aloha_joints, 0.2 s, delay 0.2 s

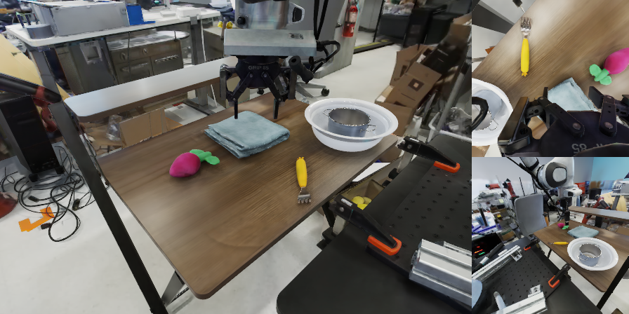R joints 30 29 -20 -119 19 147 37, 579 107 121, 1 3 -100, 64 77 3, 75. Camera 207 465 381, 64 -51 -58, -64 -77 -2
[0.527, 0.507, -0.346, -2.076, 0.323, 2.570, 0.647, 0.87]

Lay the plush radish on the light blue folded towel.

[0.666, 0.788, -0.388, -1.664, 0.381, 2.387, 1.284, 0.87]
